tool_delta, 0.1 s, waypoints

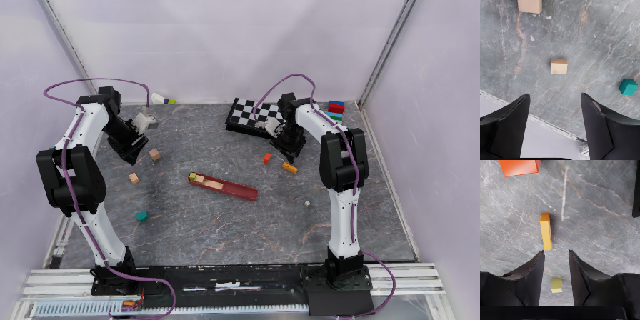R 190 847 601, -7 99 9, 57 -3 82, 30. L -369 777 558, 18 97 17, 65 1 -76, 59. Camera 906, 0 82 57, 100 0 0

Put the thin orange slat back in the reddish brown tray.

R497490500503497499499 L501500500500500501501
